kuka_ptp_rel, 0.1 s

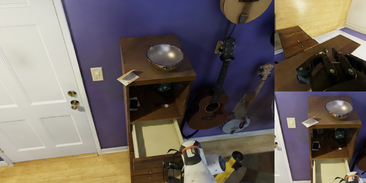R joints -18 -27 -26 -166 38 127 -64, 305 -90 174, 34 57 -75, -6 81 59, 25. Camera -172 119 1278, 70 -5 -71, -7 -100 0

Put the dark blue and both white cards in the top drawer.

PTP_REL {A1 1.16, A2 -1.96, A3 0.78, A4 0.82, A5 0.88, A6 -0.03, A7 0.21}
GRIP(25.2)
